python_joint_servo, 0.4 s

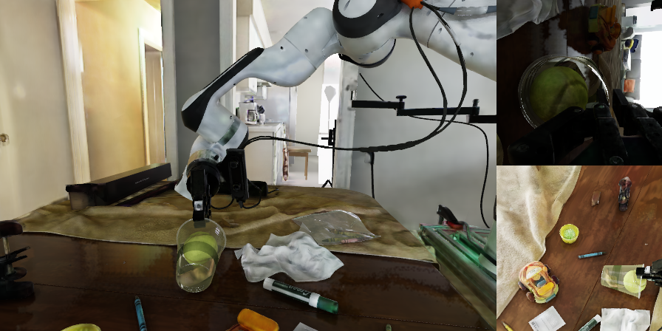R joints -31 55 18 -84 41 91 -42, 587 49 92, -24 92 -32, 1 33 94, 13. Camera 404 543 283, 17 -97 -17, -98 -18 0
arm.servo_j([-0.549, 0.966, 0.317, -1.474, 0.708, 1.587, -0.738])
arm.gripper.move(0.013)

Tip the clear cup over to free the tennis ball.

arm.servo_j([-0.548, 0.975, 0.320, -1.466, 0.706, 1.587, -0.746])
